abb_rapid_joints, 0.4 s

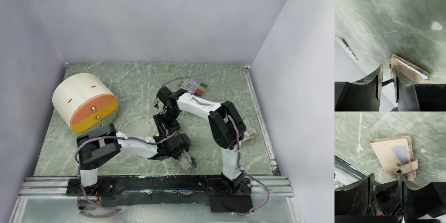R joints 40 115 84 -55 -22 14, 225 -20 54, -19 34 -92, 40 -83 -39, 46. L joints -72 107 58 -6 -17 70, 209 -74 35, 44 -44 -78, -54 56 -62, 20. Camera -180 10 948, 52 -4 -85, -1 -100 4
T_ROB_R: MoveAbsJ [39.8,115.3,84.1,-54.9,-22.4,14.1], vmax, fine, tool0;
T_ROB_R: g_MoveTo 45.9;
T_ROB_L: MoveAbsJ [-72.3,107.1,58.3,-6.2,-16.9,69.8], vmax, fine, tool0;
T_ROB_L: g_MoveTo 19.6;

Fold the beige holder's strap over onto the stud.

T_ROB_R: MoveAbsJ [40.0,116.7,84.5,-53.9,-21.4,14.2], vmax, fine, tool0;
T_ROB_L: MoveAbsJ [-72.3,107.9,57.9,-7.3,-16.1,69.3], vmax, fine, tool0;
T_ROB_L: g_MoveTo 19.8;
